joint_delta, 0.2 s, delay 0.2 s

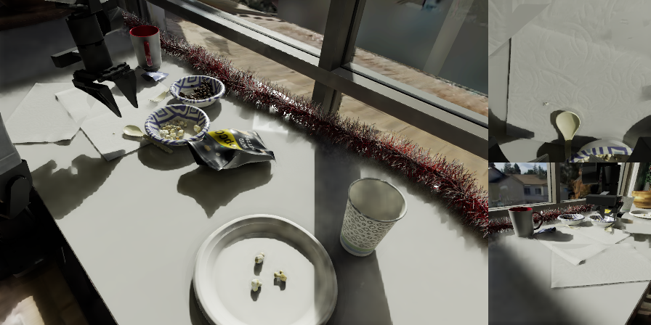R joints 30 100 81 -74 10 -74, 288 86 71, 4 -18 -98, 97 24 -1, 45. Camera 58 -543 476, 51 53 -67, 74 -67 3

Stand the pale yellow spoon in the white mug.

R541550458539593557501
